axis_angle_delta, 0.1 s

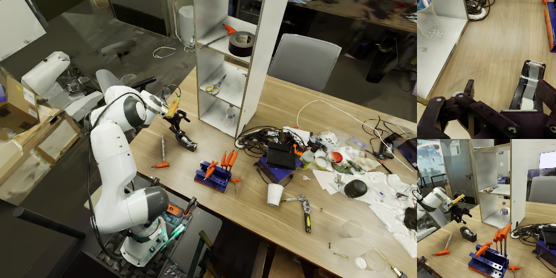R 591 178 132, 22 -74 -64, -97 -21 -9, 83. Camera -58 -324 1236, 48 26 -83, 49 -87 1

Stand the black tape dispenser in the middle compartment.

position: -2.5 3.3 -1.5; rotation: 0.52 0.24 -0.82 16.6
